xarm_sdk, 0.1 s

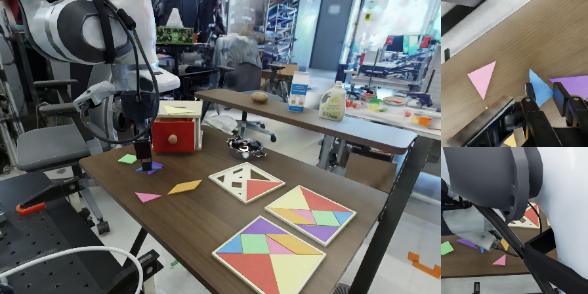R 494 126 43, 1 -2 -100, 51 86 -1, 28. Camera 249 -348 318, 65 64 -41, 71 -70 4
arm.set_servo_cartesian([493.9, 125.9, 43.0, -179.2, 1.2, 149.4])
arm.set_gripper_position(268)

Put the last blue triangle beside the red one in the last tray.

arm.set_servo_cartesian([531.2, 67.9, 47.3, -179.7, -0.2, 128.9])
arm.set_gripper_position(0)
